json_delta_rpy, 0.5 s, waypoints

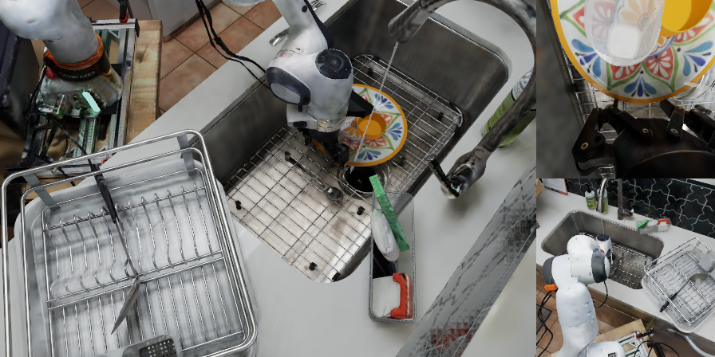R 573 -213 -208, 5 1 -100, 62 -78 2, 88. Camera 392 -792 777, 4 47 -88, 100 -7 1

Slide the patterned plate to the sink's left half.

{"arm": {"position": {"x": 50.2, "y": 39.9, "z": -5.7}, "rotation": {"roll": 2.4, "pitch": -0.6, "yaw": -1.6}}}
